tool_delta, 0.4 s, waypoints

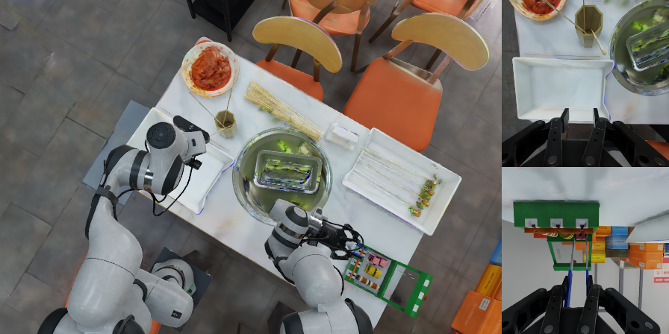R 384 1331 -119, 89 11 -44, 44 1 90, 36. L -220 1197 191, -1 100 0, 86 0 -52, 45. Camera 1475, 0 99 14, 100 0 0

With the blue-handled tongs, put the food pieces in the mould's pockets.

R507503499501499502498 L500500500500501500501
